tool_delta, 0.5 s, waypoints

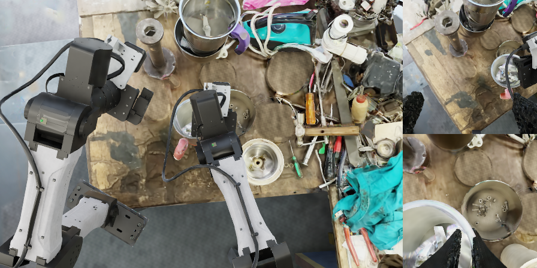R 37 1011 185, 2 88 47, 100 1 -6, 14. L -141 784 200, 24 88 41, 87 -1 -49, 94. Camera 1188, 1 99 13, 100 -1 0

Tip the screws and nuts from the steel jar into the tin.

R507415491513534548486 L500500500500500500500
